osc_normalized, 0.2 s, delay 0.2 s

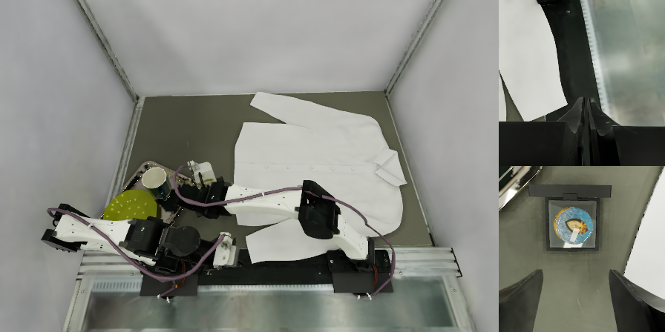R 182 171 89, 60 19 -78, 33 -94 2, 63. L -36 72 192, -14 -89 -43, -99 16 0, 3. Camera -174 21 953, 50 2 -87, 0 -100 -3

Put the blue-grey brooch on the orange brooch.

[-0.002, -0.001, -0.004, 0.001, -0.005, -0.004, -0.44, 0.000, 0.000, 0.000, 0.000, 0.000, 0.000, 0.95]
